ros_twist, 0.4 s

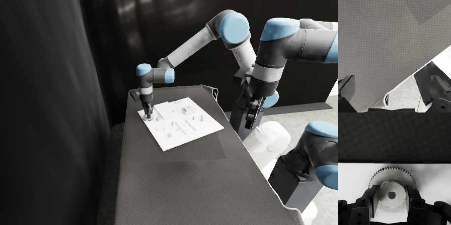R 664 -221 37, 0 0 -100, 31 -95 0, 31. L 325 253 311, 0 0 -100, -66 -75 0, 85. Camera 672 709 696, -12 -81 -57, -99 15 -1

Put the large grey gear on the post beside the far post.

right_twist: {linear: {x: -0.001, y: 0.000, z: 0.049}, angular: {x: 0.00, y: 0.00, z: 0.00}}
right_gripper: {position: 0.000}
left_twist: {linear: {x: 0.000, y: 0.000, z: 0.000}, angular: {x: 0.00, y: 0.00, z: 0.00}}
left_gripper: {position: 0.085}
